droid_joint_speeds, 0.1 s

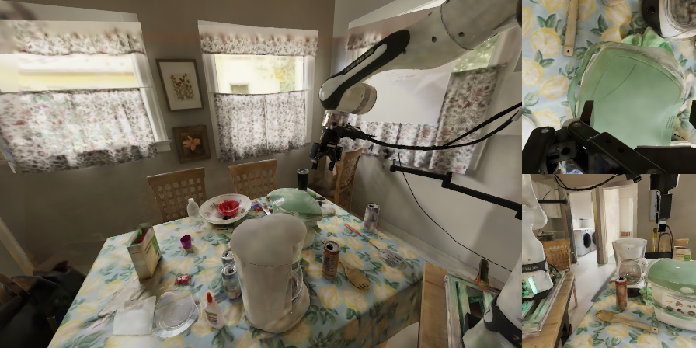R joints -14 1 -13 -116 17 116 -13, 515 -199 390, 9 24 -97, 35 90 26, 88. Camera 221 478 662, 64 -68 -36, -74 -67 -7

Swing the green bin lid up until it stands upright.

[-0.08, 0.15, -0.04, 0.19, 0.15, -0.07, -0.10, 0.00]
